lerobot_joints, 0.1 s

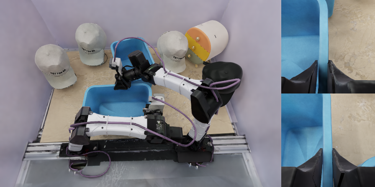R joints 44 99 79 -15 -41 -18, 267 94 217, -1 90 -43, 99 -4 -12, 15. L joints -93 115 108 -85 -66 -90, 122 -79 221, 91 -3 -42, -5 -100 -5, 15. Camera -171 -28 893, 50 -1 -87, -4 -100 -1
{"right_j1.pos": 43.8, "right_j2.pos": 99.0, "right_j3.pos": 79.3, "right_j4.pos": -14.6, "right_j5.pos": -41.3, "right_j6.pos": -17.6, "right_grip.pos": 17, "left_j1.pos": -93.1, "left_j2.pos": 115.3, "left_j3.pos": 108.0, "left_j4.pos": -85.3, "left_j5.pos": -66.0, "left_j6.pos": -89.8, "left_grip.pos": 17}

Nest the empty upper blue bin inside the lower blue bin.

{"right_j1.pos": 43.7, "right_j2.pos": 98.4, "right_j3.pos": 79.2, "right_j4.pos": -13.2, "right_j5.pos": -40.8, "right_j6.pos": -17.7, "right_grip.pos": 0, "left_j1.pos": -93.2, "left_j2.pos": 114.6, "left_j3.pos": 107.7, "left_j4.pos": -85.3, "left_j5.pos": -65.7, "left_j6.pos": -89.5, "left_grip.pos": 0}
